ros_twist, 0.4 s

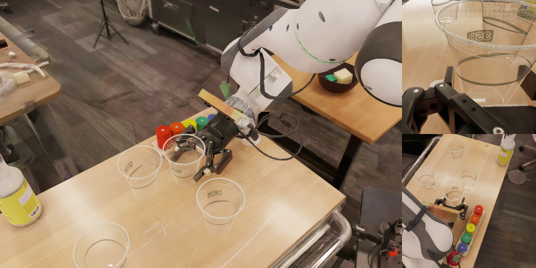R 624 -17 40, 29 92 -27, 95 -31 -1, 76. Camera 378 400 620, 31 -65 -69, -90 -43 0

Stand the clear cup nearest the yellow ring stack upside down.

twist: {linear: {x: 0.000, y: 0.001, z: 0.002}, angular: {x: 0.00, y: 0.00, z: 0.00}}
gripper: {position: 0.077}
